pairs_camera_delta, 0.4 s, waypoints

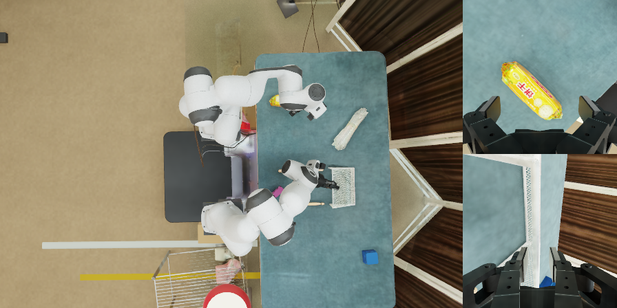R 518 169 1884, 81 34 48, 52 -4 -85, 25. L 327 -229 1767, -1 3 100, -75 67 -3, 85. Camera 1995, 0 -3 -100

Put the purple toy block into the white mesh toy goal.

R: position x=-73 y=-2 z=-24 rotation rx=-1.5 ry=-6.6 rz=+7.3 grip=+37 | L: position x=+0 y=+0 z=+0 grip=+1
